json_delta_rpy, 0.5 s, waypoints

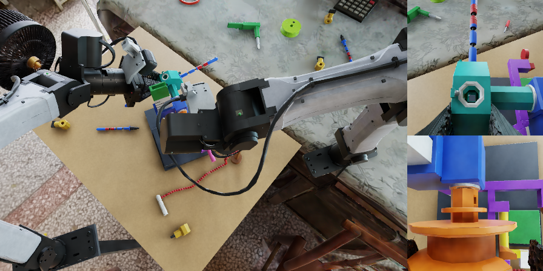R 146 -23 172, 52 19 -84, 5 -98 -18, 89. L 288 16 180, 5 -86 -51, -100 -6 0, 26. Camera -83 15 709, 36 -10 -93, -32 -95 -2

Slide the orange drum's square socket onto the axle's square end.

{"right": {"position": {"x": -14.5, "y": -14.4, "z": 40.8}, "rotation": {"roll": -2.3, "pitch": 1.6, "yaw": 1.1}, "grip": 0.89}, "left": {"position": {"x": 0.1, "y": 0.1, "z": 0.0}, "grip": 0.23}}
